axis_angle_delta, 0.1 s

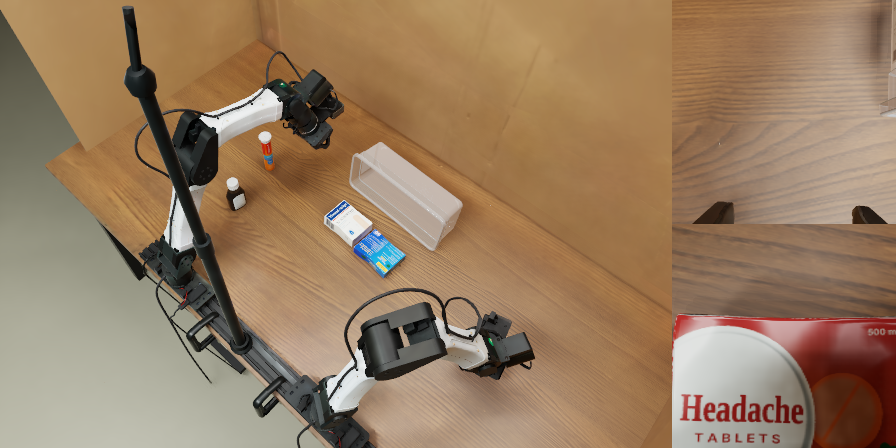R 353 -414 23, 45 14 -88, 25 -97 -2, 65. L 483 221 170, 41 -2 -91, -5 -100 0, 39. Camera -205 -472 1302, 39 36 -85, 68 -74 0

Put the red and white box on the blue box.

right position: 1.3 1.2 5.5; rotation: -0.32 -0.54 0.78 4.5; gripper: 6.0
left position: 0.0 0.0 0.0; rotation: 0.05 0.84 -0.54 0.1; gripper: 4.0
